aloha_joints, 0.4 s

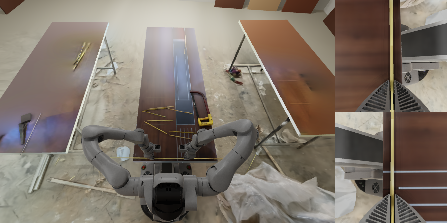R joints 40 -44 -154 -136 71 -36 6, 315 -145 20, 0 18 -98, 100 -1 0, 6. L joints -17 53 124 -138 -66 59 -9, 316 112 19, 0 -16 -99, -100 1 0, 6. Camera -179 18 1380, 57 -1 -82, 0 -100 2
[-0.299, 0.928, 2.161, -2.408, -1.151, 1.027, -0.158, 0.05, 0.690, -0.762, -2.681, -2.368, 1.243, -0.625, 0.112, 0.05]

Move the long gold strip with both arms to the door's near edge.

[-0.293, 0.932, 2.162, -2.404, -1.157, 1.018, -0.149, 0.19, 0.684, -0.763, -2.681, -2.362, 1.229, -0.625, 0.118, 0.19]
